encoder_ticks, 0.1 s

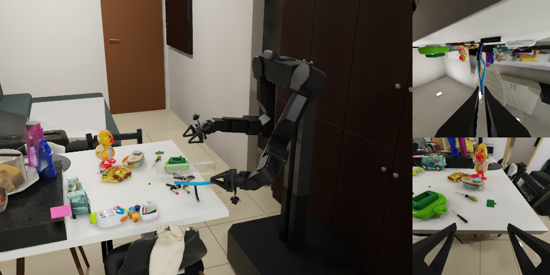R joints 5 6 -1 -104 -5 -1 31, 439 -238 82, 93 -1 -37, -1 -100 1, 99. L joints 27 -2 56 75 121 89 -33, 496 299 92, 82 -57 -8, 57 82 5, 10. Camera 1034 1684 820, -32 -88 -34, -94 34 0
2104,2115,2036,861,1987,2042,2401,99,2359,2030,2690,2903,3425,3060,1676,10

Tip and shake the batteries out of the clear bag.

2104,2115,2036,861,1987,2042,2401,99,2355,2029,2688,2898,3423,3055,1678,0
